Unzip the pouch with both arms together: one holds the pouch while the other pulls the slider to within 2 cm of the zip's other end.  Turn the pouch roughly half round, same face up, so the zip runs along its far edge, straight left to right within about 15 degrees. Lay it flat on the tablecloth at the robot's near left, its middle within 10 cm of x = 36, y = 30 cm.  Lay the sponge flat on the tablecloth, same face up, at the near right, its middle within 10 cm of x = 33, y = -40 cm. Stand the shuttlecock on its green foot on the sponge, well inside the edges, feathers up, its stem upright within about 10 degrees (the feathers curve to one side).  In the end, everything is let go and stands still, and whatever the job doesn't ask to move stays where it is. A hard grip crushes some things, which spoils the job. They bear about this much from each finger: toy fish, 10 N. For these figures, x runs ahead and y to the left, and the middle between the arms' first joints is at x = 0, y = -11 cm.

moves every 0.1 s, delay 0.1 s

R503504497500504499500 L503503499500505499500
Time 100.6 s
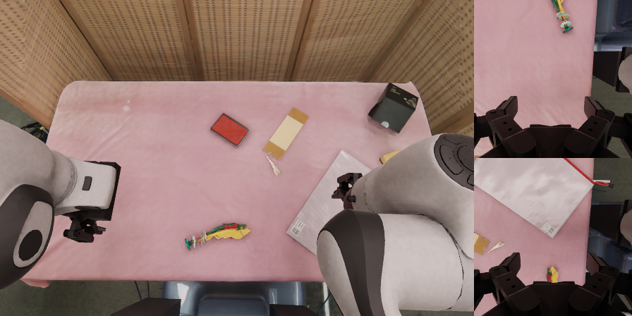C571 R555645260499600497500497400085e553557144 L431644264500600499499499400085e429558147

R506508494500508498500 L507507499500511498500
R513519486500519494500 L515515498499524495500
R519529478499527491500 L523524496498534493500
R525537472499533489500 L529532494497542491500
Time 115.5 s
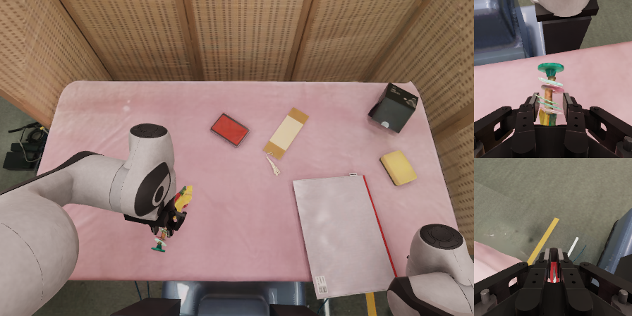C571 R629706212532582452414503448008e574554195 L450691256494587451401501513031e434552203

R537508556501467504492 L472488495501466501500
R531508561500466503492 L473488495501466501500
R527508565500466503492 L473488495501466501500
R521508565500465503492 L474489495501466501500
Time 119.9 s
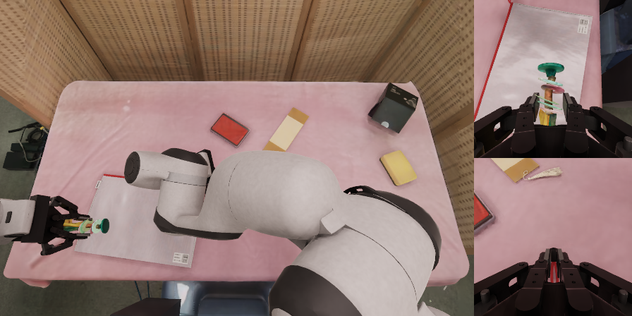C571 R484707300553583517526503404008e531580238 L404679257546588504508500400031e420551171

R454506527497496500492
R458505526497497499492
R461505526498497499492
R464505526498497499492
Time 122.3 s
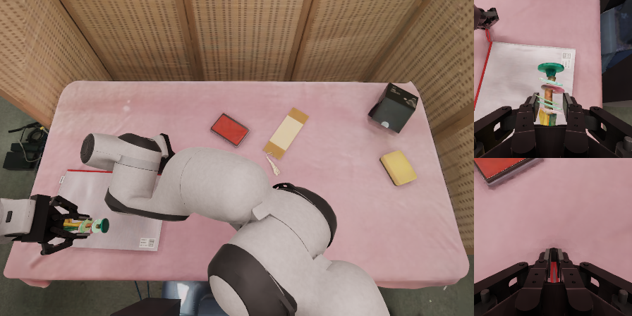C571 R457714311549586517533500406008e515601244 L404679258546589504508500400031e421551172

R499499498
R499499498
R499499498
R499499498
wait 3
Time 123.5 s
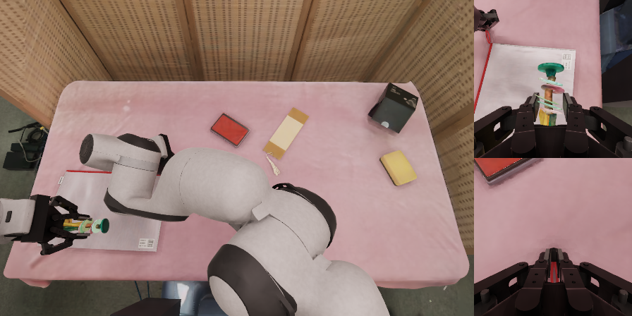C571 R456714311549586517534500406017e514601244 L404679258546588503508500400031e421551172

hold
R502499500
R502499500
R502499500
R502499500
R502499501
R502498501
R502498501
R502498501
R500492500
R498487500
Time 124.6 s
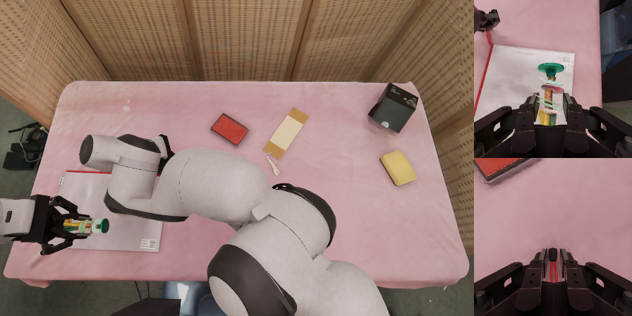C571 R456714311549586517533500406018e514601243 L404679258546588503508500400031e421551172

R497474498500500500540
R497464497500500500540
R510456496499502501540
R521452494497503501540
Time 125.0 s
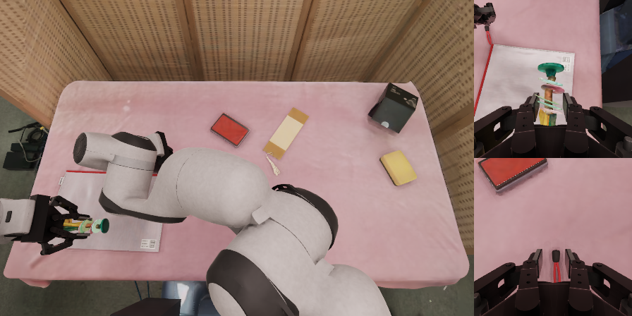C571 R456706312549585520533502406040e516597242 L404679258546588503508500400031e421551172

R546461494496508504540
R567471494495513506536
R585484494495518508527
R593494495496521511517
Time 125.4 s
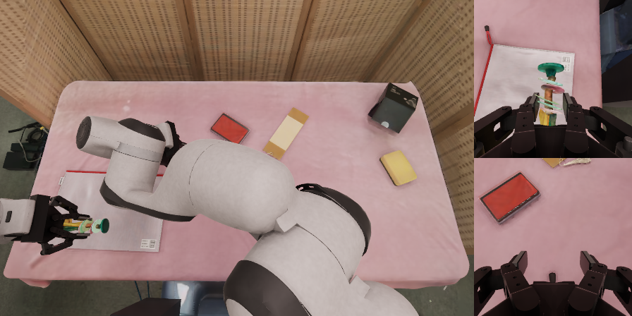C571 R468695312550585514524502403072e522587240 L404679258546588504508500400031e421551172

R594498493497523512508
R592499492498524513500
R590498492500524513500
R587496493501524512500
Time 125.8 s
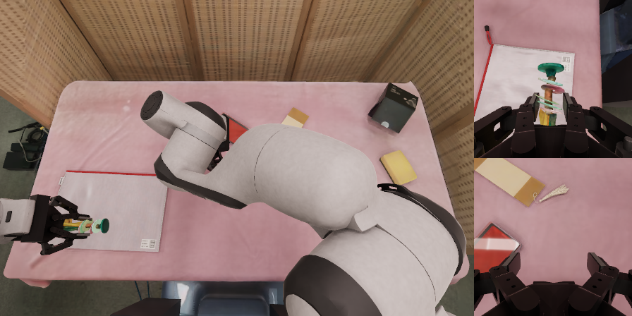C571 R498695314545589500500500400085e539576237 L404679258546588504508500400031e421551172

R585495494502524512500
R583494495503524512500
R582495497504523512500
R582495498505522512500
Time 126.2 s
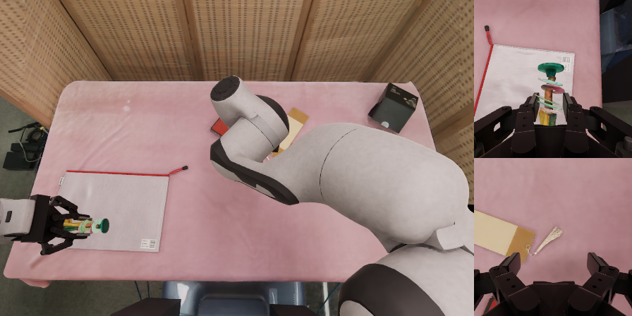C571 R531694313534593489470500405085e552568231 L404679258546588504508500400031e421551172

R582495500505522512500
R582495501505522512500
R581495504506521512500
R581496506507521511500
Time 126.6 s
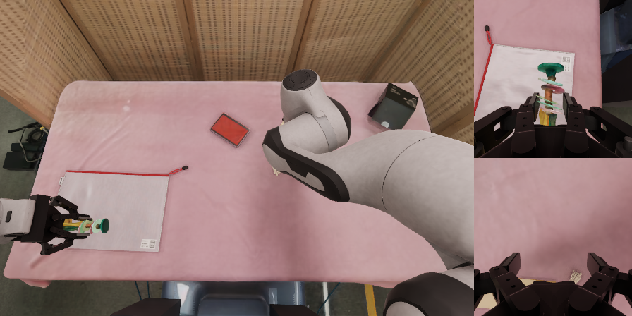C571 R560693313523596485446500416085e561564225 L404679258546588504508500400031e421551172

R581496507508521510500
R580497508508521510500
R581497510509521510500
R581497512509521509500
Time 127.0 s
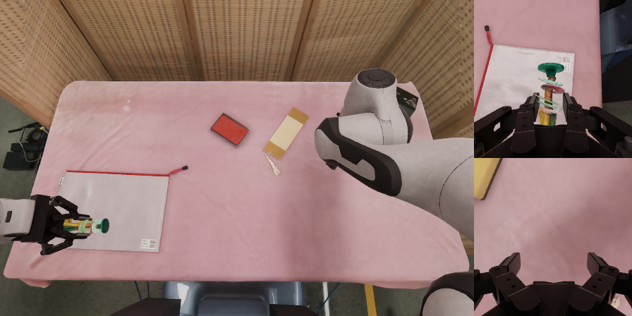C571 R588692312513598486427500432085e569564222 L404679258546588504508500400031e421551172

R583497516510521508500
R584498519510521507500
R583503522510520507500
R583508524510518507500
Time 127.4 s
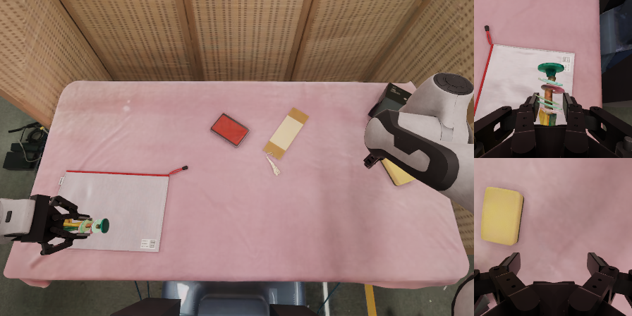C571 R615689312506599492412501453085e577565221 L404679258546588504508500400031e421551172

R572519524509513506500
R562529524507508505500
R542532523505503503500
R528531523504500503500
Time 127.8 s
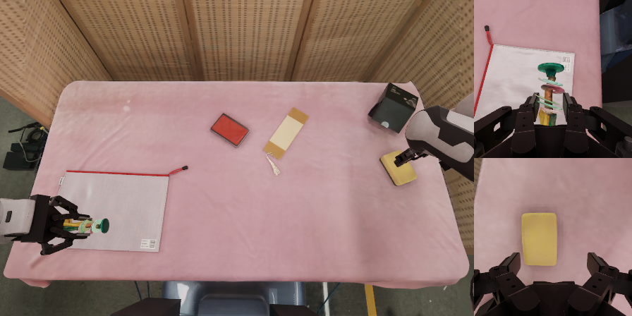C571 R636692312502600496406501466085e584570223 L404679258546588504508500400031e421551172

R514522523504499503500
R507514522504498502500
R505507520504498502500
R504504518504497502500
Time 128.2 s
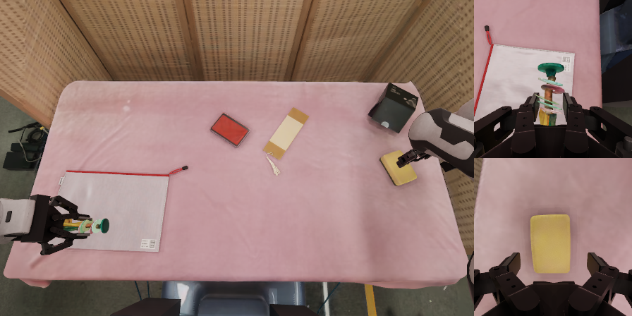C571 R638697313501600496406500467085e588574226 L404679258546588504508500400031e421551172

R503504517504497502500
R502505516504497502500
R502506513503498502500
R501506510
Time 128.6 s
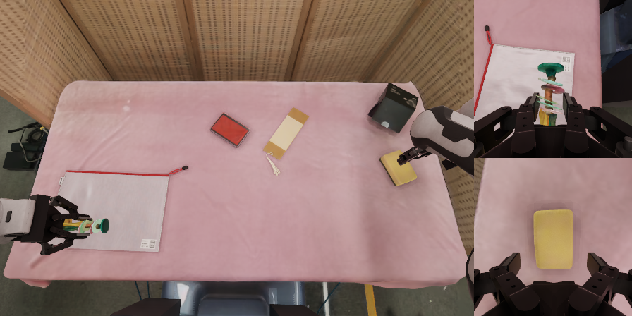C571 R639697316501600498406500465085e588575227 L404679258546588504508500400031e421551172

R500504506
R500502503
hold
R500498499
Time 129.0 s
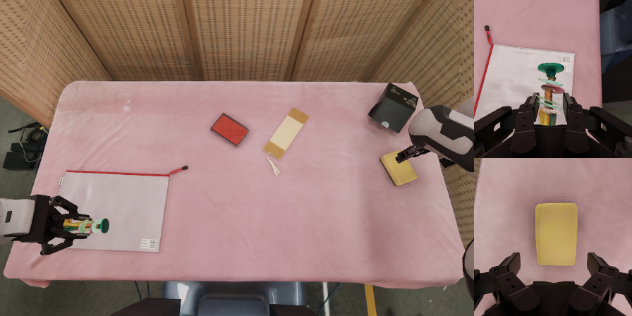C571 R639698318500600499407499464085e589576229 L404679258546588504508500400031e421551172

R500497498
R500498498
R499498498
R499498498
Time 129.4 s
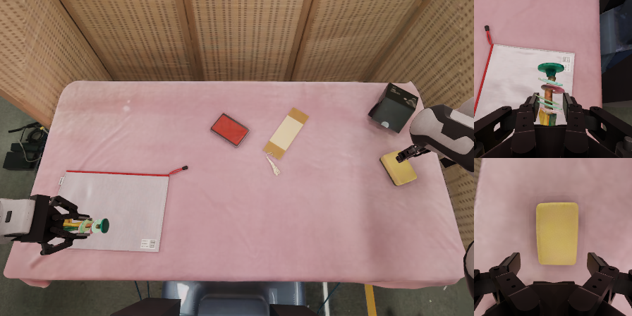C571 R639698318499600499406499465085e590576228 L404679258546588504508500400031e421551172

R498498498
R499498498
R499498498
R499502495
R500506493
R500514489
R501521485500499499500
R501524487
R501524489
R502527493
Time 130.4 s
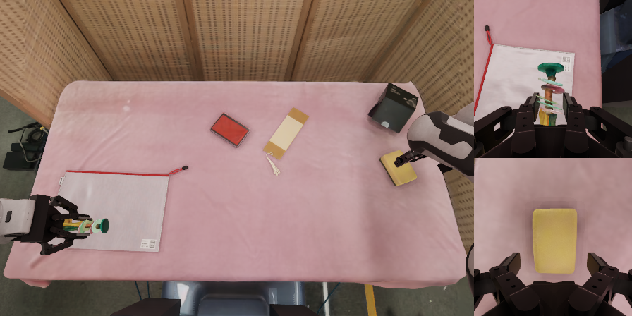C571 R639703315499600499407499464085e590577228 L404679258546588504508500400031e421551172

R502531496
R503532498
R503533498
R504525499
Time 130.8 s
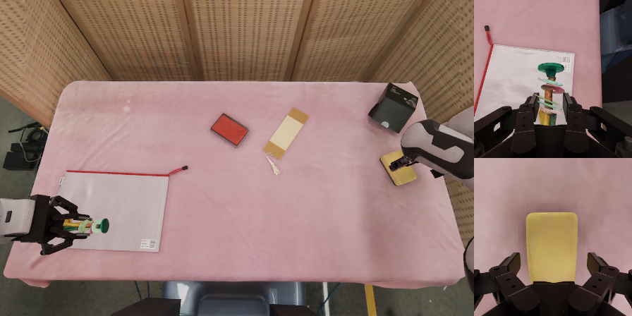C571 R638710314498600500407498464085e592579230 L404679258546588504508500400031e421551172

R504518499
R505510500500499498460
R505506501500499498460
R505505501499499498461
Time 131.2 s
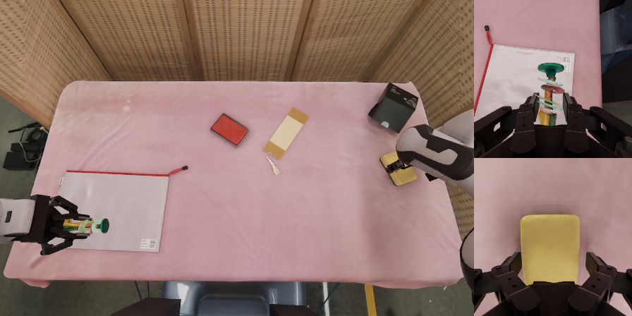C571 R638713314498600500407498464072e593581231 L404679258546588504508500400031e421551172

R505505500499499498471
R504505500499499498481
R504505501499499498488
R503505501499499499487
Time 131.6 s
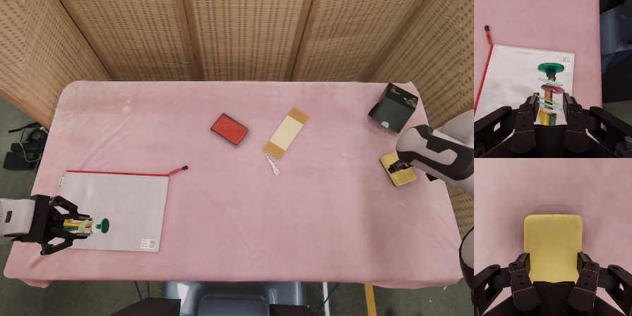C571 R639714314499600500407499464055e593581231 L404679258546588504508500400031e421551172

R502504501499500499487
R502503501
R501503501
R501503500
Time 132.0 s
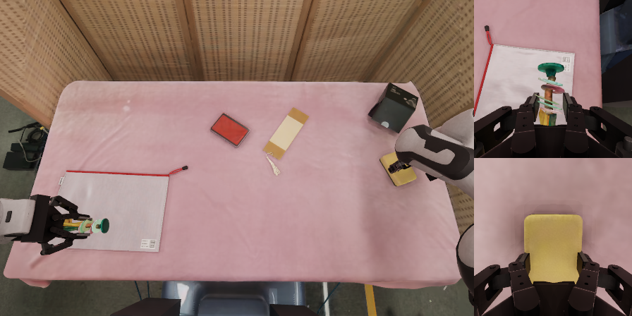C571 R639714314500600499407500463055e592581232 L404679258546588504508500400031e421551172

R501503500
R501503500
R501503500
R500499500
R500495500
R498482498
R495469497
R480465488500498501490
R464462478499496501490
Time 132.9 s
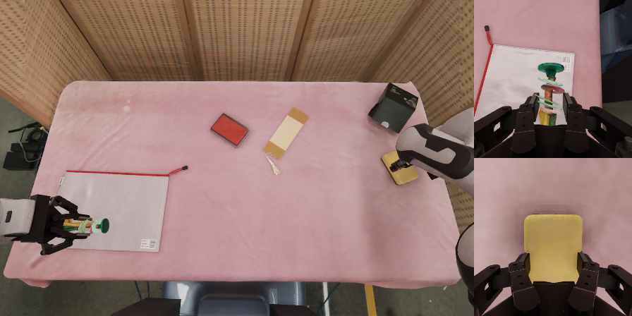C571 R640712315501600501407501463055e591580231 L404679258546588504508500400031e421551172

R442468464499494501490
R426475453498492502490
R418480447499491501490
R417483443500490501490
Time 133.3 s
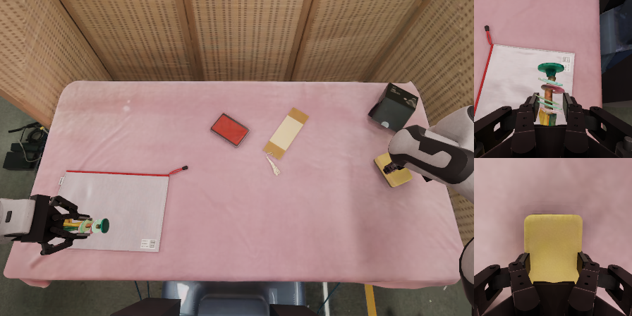C571 R626708309500600499410499457055e585573227 L404679258546588504508500400031e421551172

R418484442501490500490
R420484441501490500490
R422484441501490499490
R423484441501490499490
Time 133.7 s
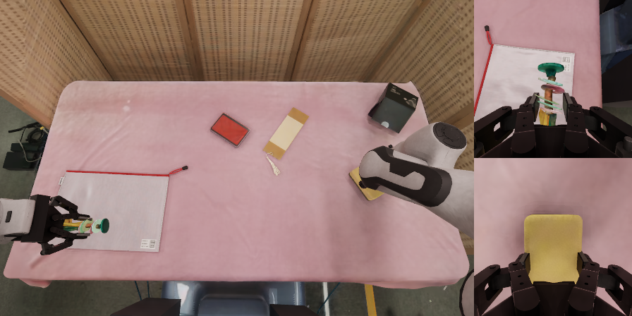C571 R604708297499600499415498448055e576564220 L404679258546588504508500400031e421551172

R424485442501491499490
R425485442501492499490
R428487443501493499490
R430488444501493499490
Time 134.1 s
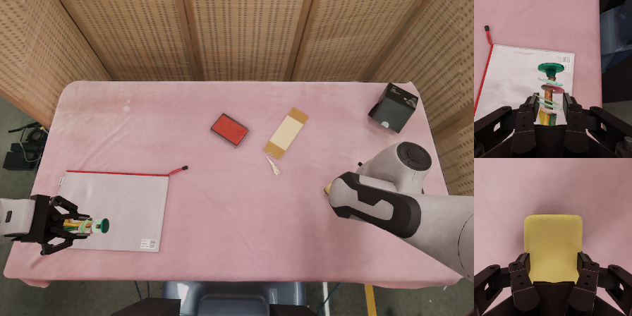C571 R582708285499600498422498438055e568558213 L404679258546588504508500400031e421551172

R444495452501495499490
R457501459501497499490
R476510470
R489517478
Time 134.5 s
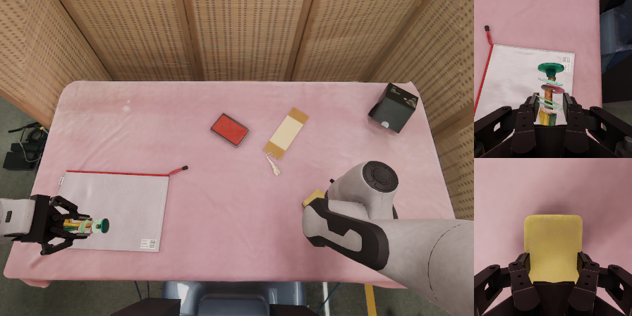C571 R567709275499600499426498433055e562556209 L404679258546588504508500400031e421551172

R496516484
R499515488
R498510490
R498505491
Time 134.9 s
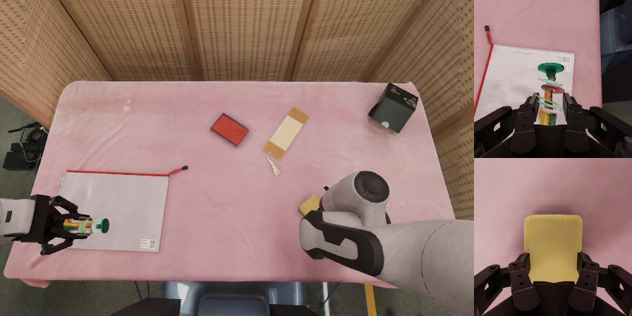C571 R567714274500600499426499433055e563557212 L404679258546588504508500400031e421551172

R497501492
R497500492
R497500492
R497500492
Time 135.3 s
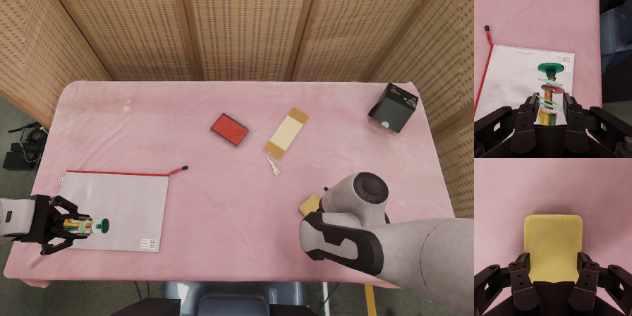C571 R567714274500600499426500433055e564557213 L404679258546588504508500400031e421551172

R497500492
R498500492
R498500492
R498500492
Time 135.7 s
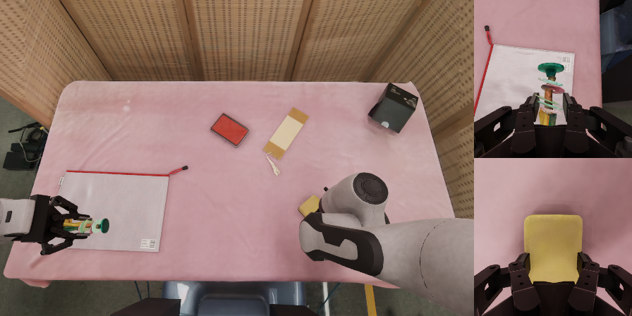C571 R567714273500600500425500434055e564557213 L404679258546588504508500400031e421551172

R498500492
R499500493
R500500495
R501500497
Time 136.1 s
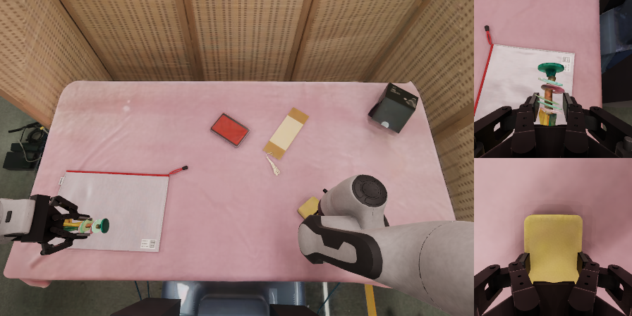C571 R566714272500600499425500434055e563557212 L404679258546588504508500400031e421551172

hold
hold
hold
hold
R501500501500500500530
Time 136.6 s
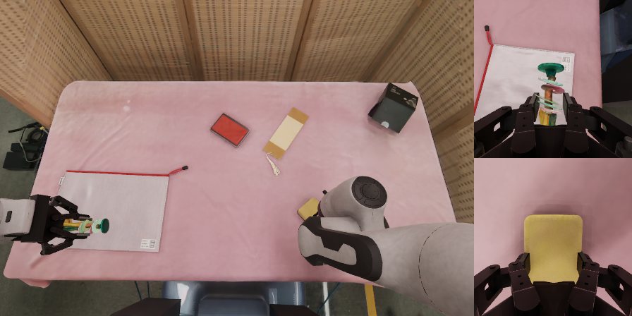C571 R566714271500600499425500434055e563557212 L404679258546588503508500400031e421551172

R501500501500500500530
R501500501500500500530
R502499504501500500521
R503498508501500500511
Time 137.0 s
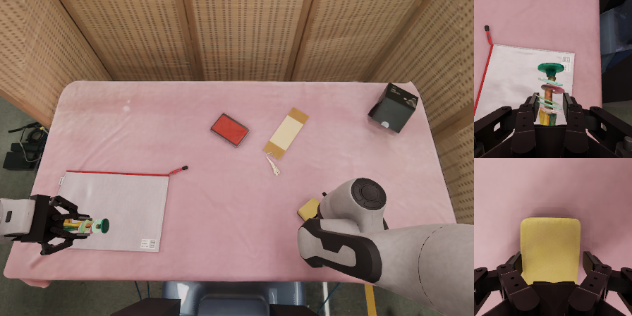C571 R566715270500600498425499434083e563557212 L404679258546588503508500400031e421551172

R503497508
R502497508
R502498507
R501499504
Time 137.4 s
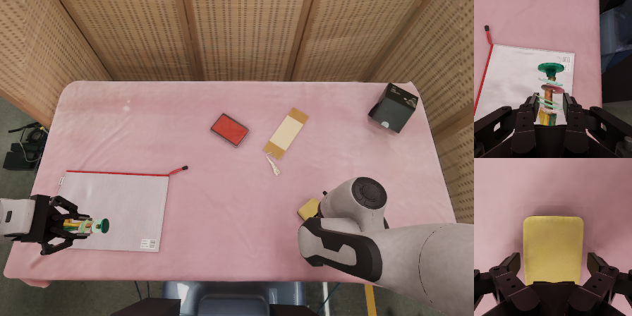C571 R566714271500600499425499434085e563557212 L404679258546588503508500400031e421551172

hold
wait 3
L502500500
L505500501500499501500
R499500499 L519501502500492505500
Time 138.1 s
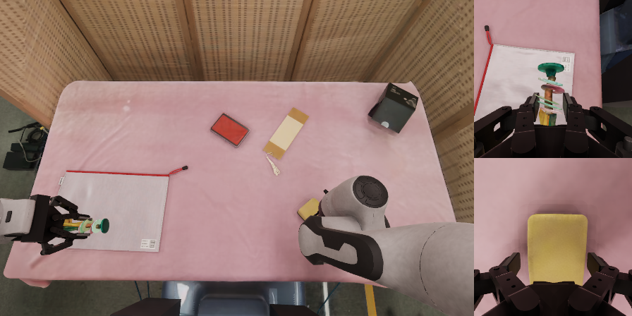C571 R566714272500600500425500434085e563557212 L404679258546588503508500400031e421551172

R499498499 L534502503499486509500
R499486499 L553502505499479515500
R499473500 L566501504498475518500
R505452500 L572500503497472520500
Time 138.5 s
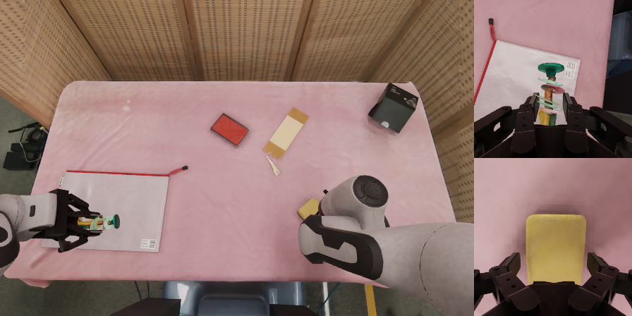C571 R566713271499600498425498434085e562556209 L416680260535594505525496403031e425552167

R511435499 L572500502497470520500
R524422495502499498500 L570501502495469520500
R535416491503498497500 L568502503494468519500
R543415488503498497500 L567504505492468517500
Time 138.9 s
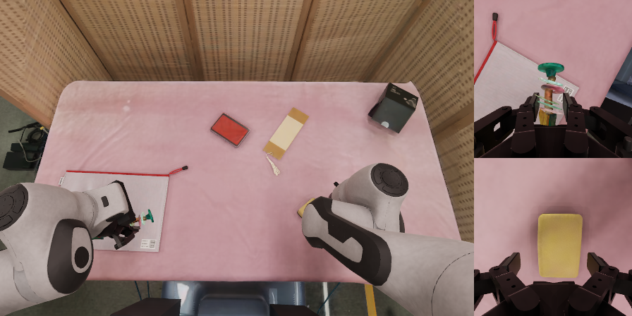C571 R571696273499600497426497433085e556552195 L439680261512599505553498415031e433553161

R548416486502499498500 L567504507490469516500
R548418485502499499500 L569505509487469514500
R548420486502498500500 L570506511484469513500
R547422487 L571507513481469511500
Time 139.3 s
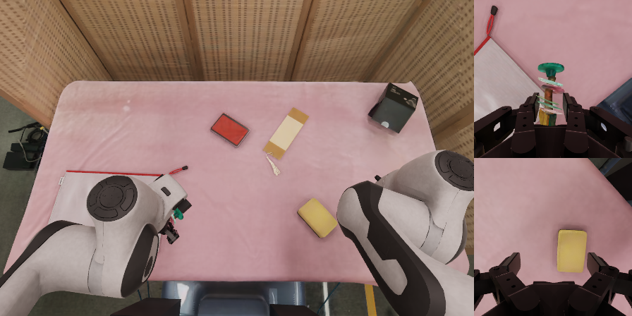C571 R584675270500600498427499432085e549550178 L457679261496600499574502433031e440553165

R547423488501498500500 L572508514480468509500
R543430489501498499500 L574509514478468506500
R540438490 L577509514477468504500
R527457492 L579509514475468502500
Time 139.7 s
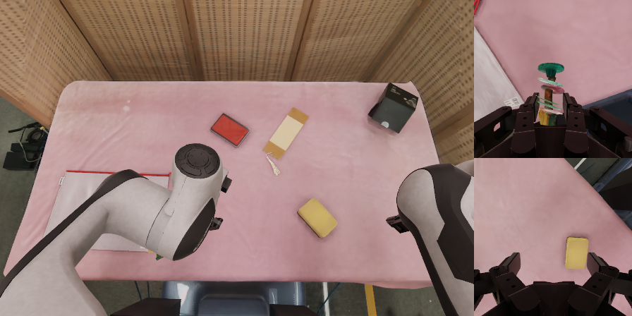C571 R599651267499600500428499431085e545551168 L479680263487597479593504462031e442552188

R517473494499498499500 L580509513474468501500
R507488495 L581509513474468500500
R503495495 L583509511474469499500
R502498496 L584508510474469498500
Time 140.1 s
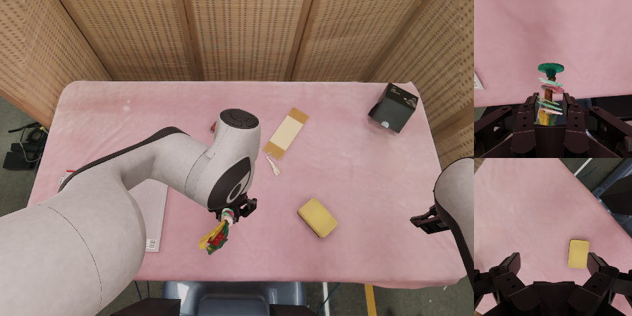C571 R603645267499600500429499430085e545551166 L500681266496590457600502494031e440557214

R502498496 L585506509473469496500
R502498497 L586504508473469493500
R502498497 L585502509474469492500
R501497498 L585500510475469490500
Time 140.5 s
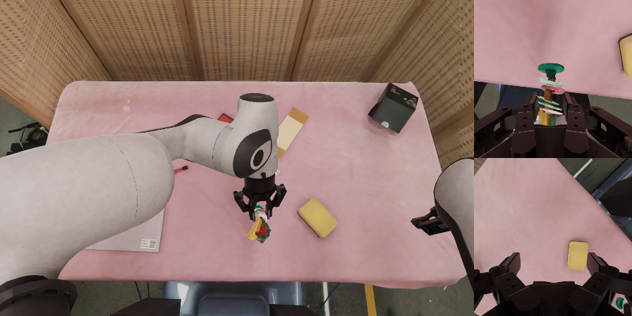C571 R604645266500600499429499429085e545551166 L523683267515579440597500525031e441568233

R499498499 L584499511476469489500e506545545
R498498500 L585499512478469487500e505543540
R497499501 L586499514479468486500
R498499500 L581501513481470485500
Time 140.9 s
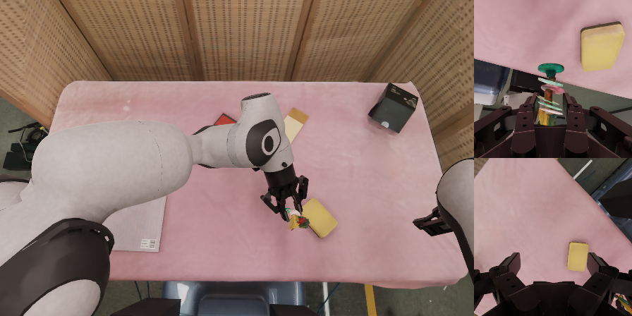C571 R604645266500600499429499429085e545551166 L542684269538565434587500550031e443577243

L576502513483472485500
L557510511487479488500
L541517511491485491500
L526520511494491493500
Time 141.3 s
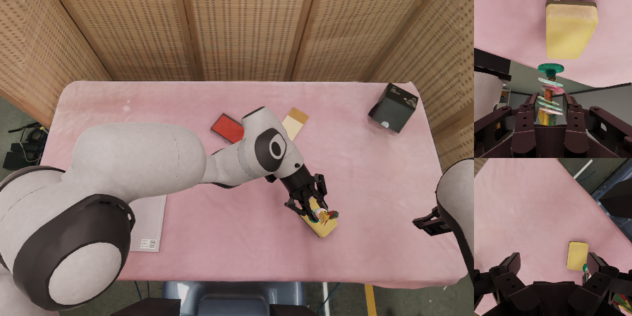C571 R604644266500600499430499429085e545551166 L560687270559551437573501569031e445586250

L518519511496494494500
L514511511498495494500
L512505511499496495500
L511499510500497495500
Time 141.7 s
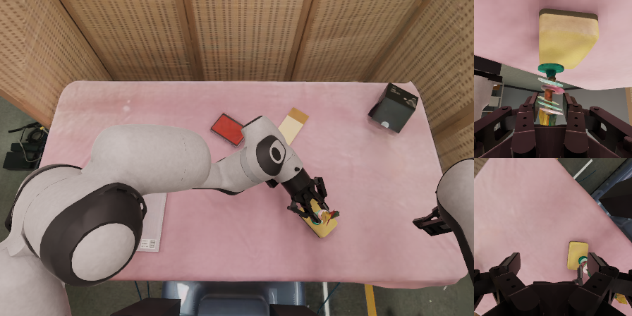C571 R604644266500600499429499429085e545551166 L563694270562548438569503572031e446592253

L511496510501498495500
L510495509501498495500
L510496509501498495500
L508497507501498496500
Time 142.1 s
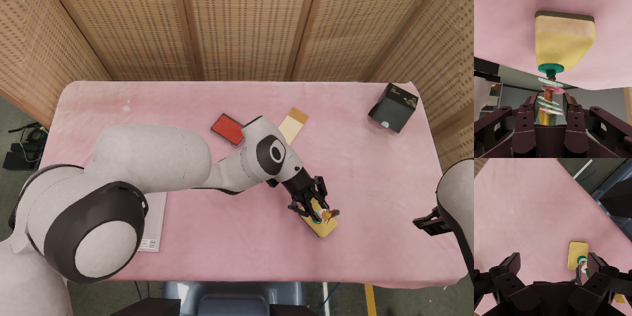C571 R604644266500600499429499429085e545551166 L564694271563547439569502572031e446594254

L506498504500498497500
L504499502
L503499500
L501498499
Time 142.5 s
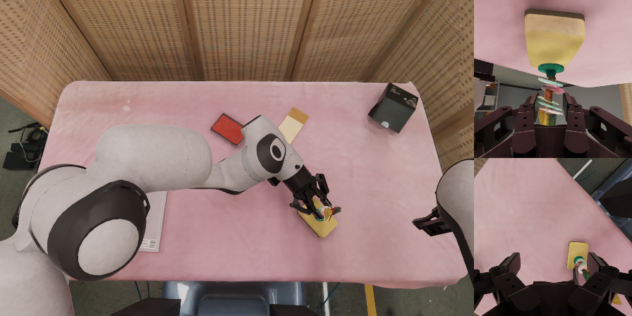C571 R604645266500600499429499429085e545551166 L565694273565546440568500574031e446594254

L500498499
hold
hold
L498499500
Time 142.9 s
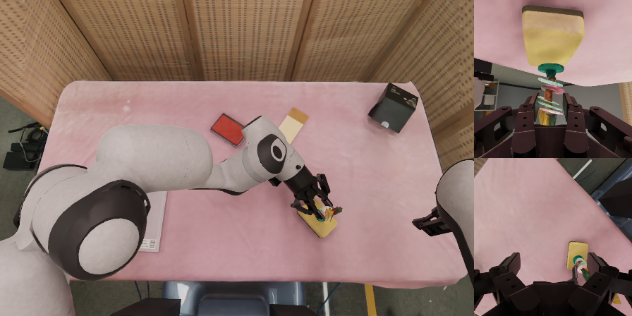C571 R604645266500600499429499429085e545551166 L566694273566545440568500574031e446595254

L498499500
L498499500
L498499500
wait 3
L499500498
L499500498
L498502498
L498504498
L498508498
L498512498
L498514498
L498516499
